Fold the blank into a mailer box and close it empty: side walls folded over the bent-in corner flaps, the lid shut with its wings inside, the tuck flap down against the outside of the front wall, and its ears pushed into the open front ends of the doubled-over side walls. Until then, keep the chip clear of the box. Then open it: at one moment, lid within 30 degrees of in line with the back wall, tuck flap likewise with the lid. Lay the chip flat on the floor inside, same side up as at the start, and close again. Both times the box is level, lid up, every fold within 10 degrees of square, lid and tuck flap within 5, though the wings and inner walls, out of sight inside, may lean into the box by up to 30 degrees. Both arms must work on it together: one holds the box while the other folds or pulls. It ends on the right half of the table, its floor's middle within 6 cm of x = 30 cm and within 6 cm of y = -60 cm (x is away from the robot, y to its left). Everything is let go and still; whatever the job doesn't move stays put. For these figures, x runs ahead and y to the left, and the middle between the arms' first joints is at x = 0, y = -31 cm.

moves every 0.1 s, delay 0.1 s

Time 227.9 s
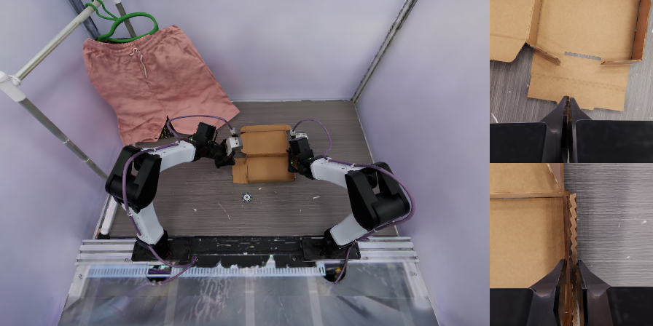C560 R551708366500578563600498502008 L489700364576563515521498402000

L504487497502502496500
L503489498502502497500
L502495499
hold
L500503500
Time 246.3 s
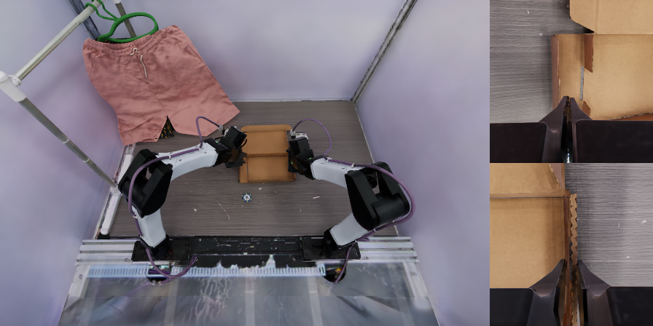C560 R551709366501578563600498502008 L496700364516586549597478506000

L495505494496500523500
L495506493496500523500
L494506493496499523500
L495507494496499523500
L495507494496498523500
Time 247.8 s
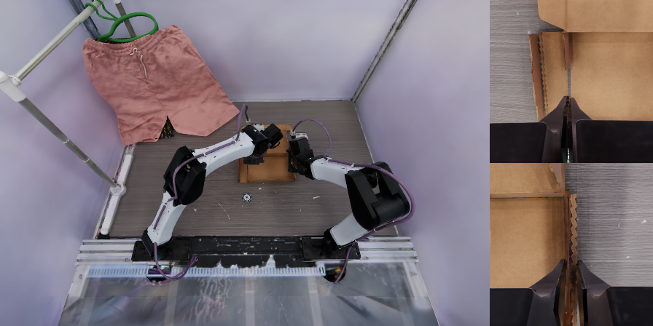C560 R551709366501578563600498502008 L505698364485587546599515503000

L494508499499499504500
L494509499499499504500
L494508499499499504500
L494508500499499504500
L495505500499499503500
L496502500
L498499500
L499498501
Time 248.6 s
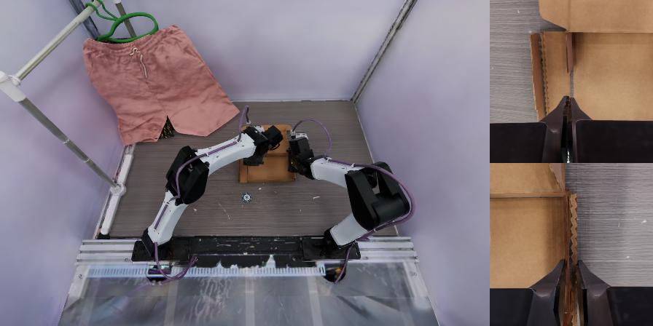C560 R551709366501578563600498502008 L504700364482587545598518504000

L499498501
L500498501
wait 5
L497498502502501495528
L495497505503502490528
L487497502503502487523
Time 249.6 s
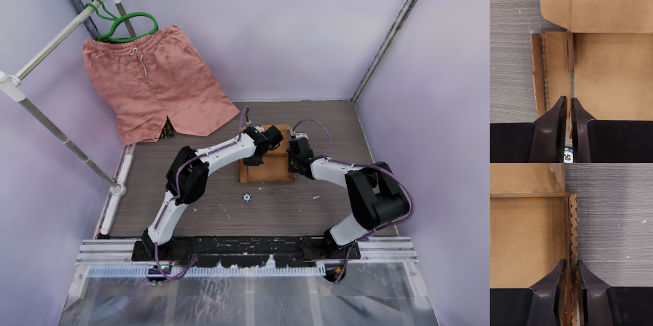C560 R551709366501578563600498502008 L503702363482587545598518504027

L485490504504502485500
L484485505504502484500
L486486504504503484500
L492492500502503488500
L498496499501503492500
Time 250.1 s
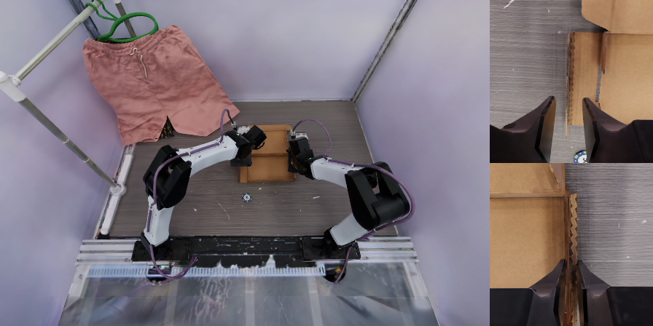C560 R551709366501578563600498502008 L493700363491588547600507507028

L506502500501504494500
L507509499501504495500
L505514498500504496500
L505515498500504496500
L505513498500504497500
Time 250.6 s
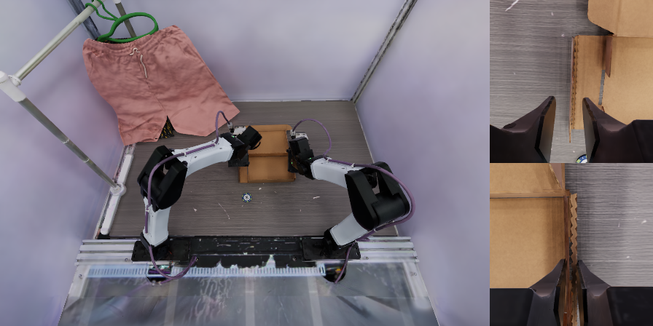C560 R551709366501578563600498502008 L493702364493587549600504507028

L504514497499504497500
L503515497499503498500
L502517496498503498500
L502518495498503499500
L501517494497503499500
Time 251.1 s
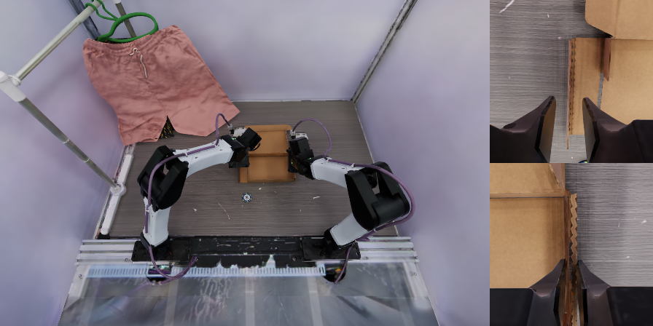C560 R551709366501578563600498502008 L494704365494586550600502507028

L500516494497503500500
L500515494497503500494
L501514494497503500494
L501514494497503500489
L500514494497503500489
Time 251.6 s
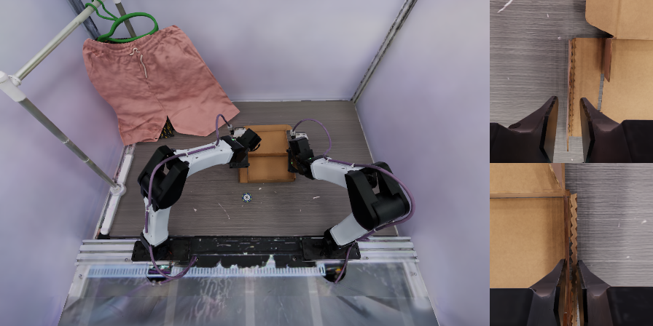C560 R551709366501578563600498502008 L494704365494586550600503507021

L500513494497503500489
L500511495497503500492
L502507496498503499500
L502503499
L502500500
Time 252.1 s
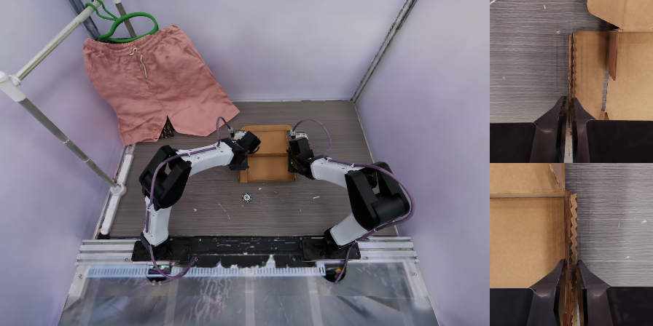C560 R551709366501578563600498502008 L493708363496588547600503504005

L501498501
L500498501
L499498501
L499498501
L499498500500499500496
L499498500
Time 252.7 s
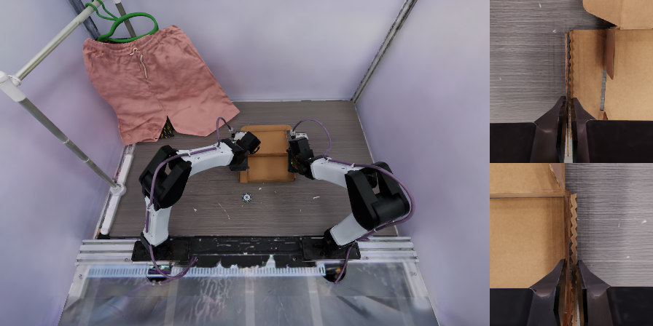C560 R551709366501578563600498502008 L494708363496588547600503503002

L500498500
L500498500
L500498501
L500498501500499500504
hold
L500498500
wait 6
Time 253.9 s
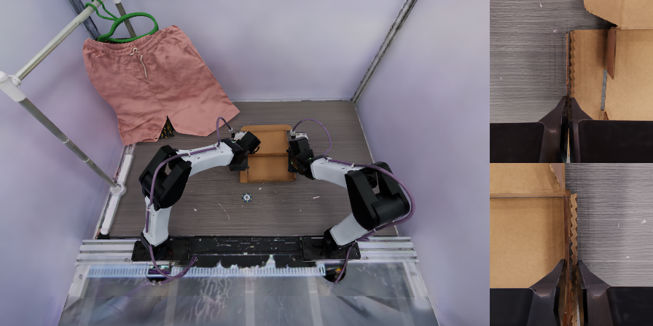C560 R551709366501578563600498502008 L494708363496588547600503503001

hold
hold
hold
L499497499500500502500
L497494498499500504500
L499492498499500505500
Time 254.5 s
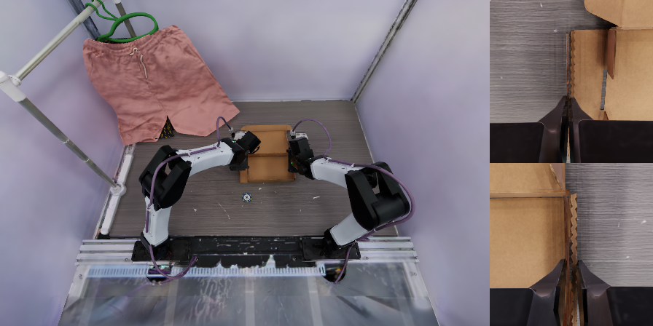C560 R551709366501578563600498502008 L494707363496588547600503504001

L499492499499500506500
L500493499500499506500
L502495499500499507500
L503498499500499507500
L505498499500499507500
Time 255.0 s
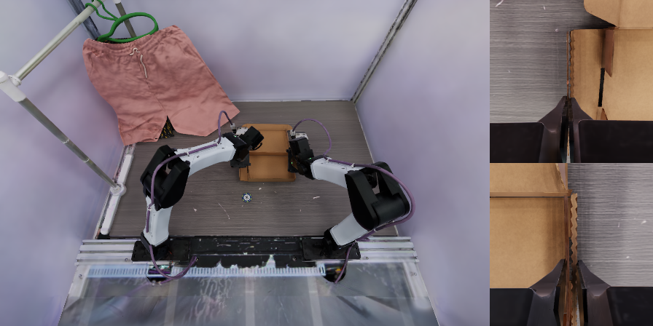C560 R551709366501578563600498502008 L495702363492589546600507504001

L506499499500499507500
L506499499500499507500
L507500499500499506500
L507501499500499506500
L507502499500499506500
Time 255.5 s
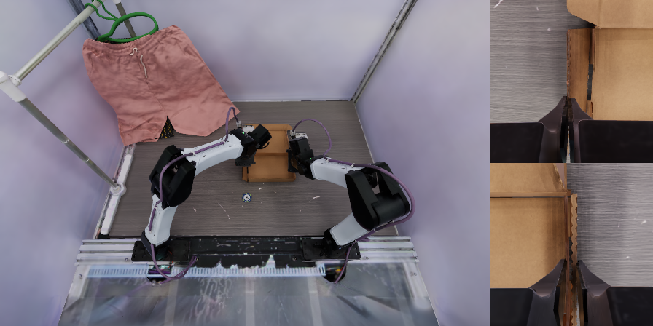C560 R551709366501578563600498502008 L498699363487588545599512504001

L508503500500500506500
L505504500500500506500
L505505500500500505500
L505505500500500505500
L507505501501500504500
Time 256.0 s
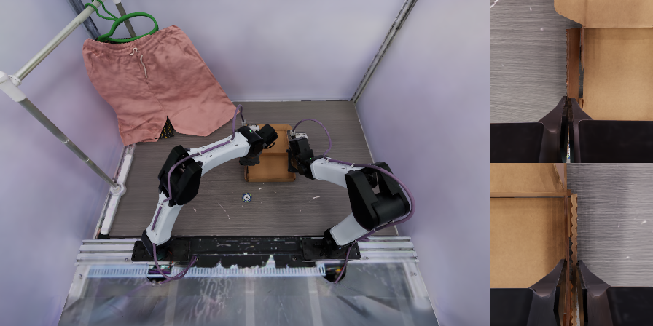C560 R551709366501578563600498502008 L501698363484588544599516504001

L506506501501500503500
L505506501
L504505502
L503504502
L503505502
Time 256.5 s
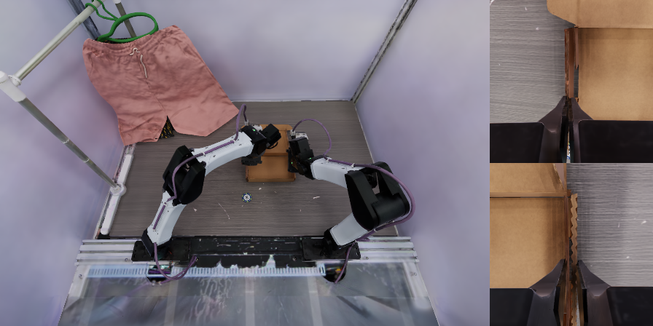C560 R551709366501578563600498502008 L503699363483588544598517504001

L502505502
L502505502
L502505502
L501505502
L502503502
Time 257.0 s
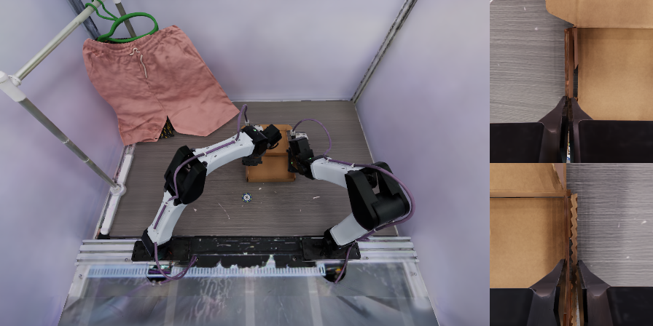C560 R551709366501578563600498502008 L503700363481588544598519504001

L502500502
L502499502
L502499502
L502499502
L502499502
L502499502
L502499502
hold
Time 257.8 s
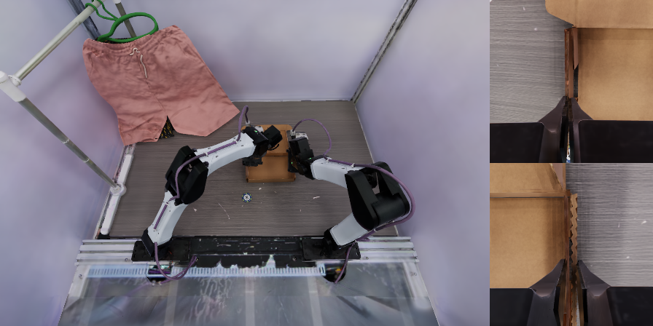C560 R551709366501578563600498502008 L503700363481588544598519504001

hold
hold
hold
hold
L499499501501500499540
L499499501501500499540
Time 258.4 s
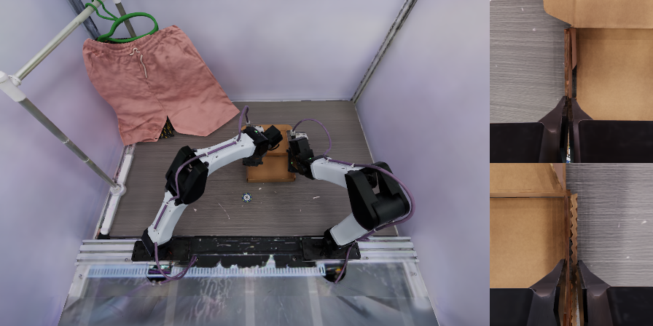C560 R551709366501578563600498502008 L504700364482587546598519504010

L499500499500500500532
L496501495
L495502493497500501500
L495502493497501501500
L495502493497501501500
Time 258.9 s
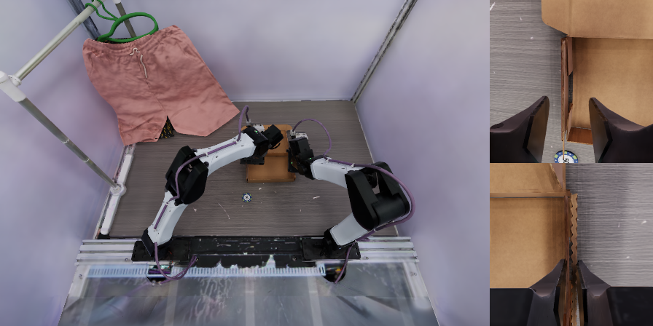C560 R551709366501578563600498502008 L504700365482586548598518505042

L496500494
L502497498498501498500
L506496500499501496500
L510494502501502489500
L513493504502502483500
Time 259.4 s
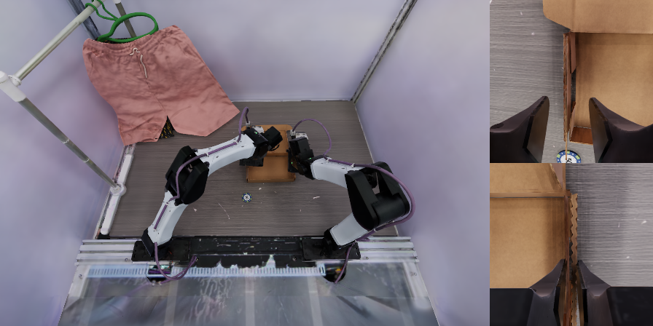C560 R551709366501578563600498502008 L504702364482587546598518504042

L511492504503502479500
L512488507504502477500
L514488509504501480500
L517489509503501484500
L522492508502502486500
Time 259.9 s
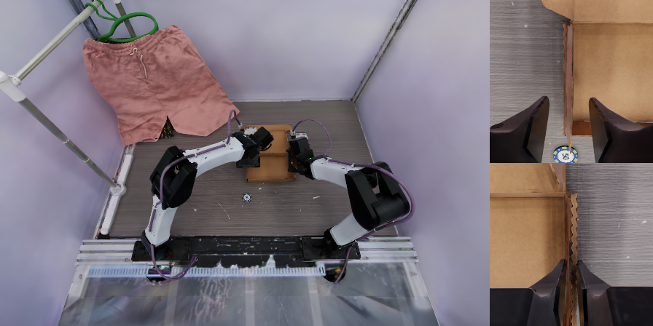C560 R551709366501578563600498502008 L504700363498588547600500505042

L521495505501502487500
L519497503501501489500
L517497503501501491500
L518496504502500491500
L518496505502500492500
